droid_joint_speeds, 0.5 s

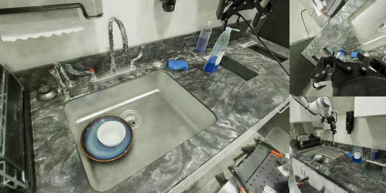R joints -8 -15 13 -123 -16 106 49, 472 -31 309, -1 -32 -95, 66 71 -25, 88. Camera 253 533 479, 54 -47 -70, -60 -80 7

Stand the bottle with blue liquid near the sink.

[-0.13, 0.25, 0.02, 0.14, -0.30, 0.13, 0.68, 0.00]
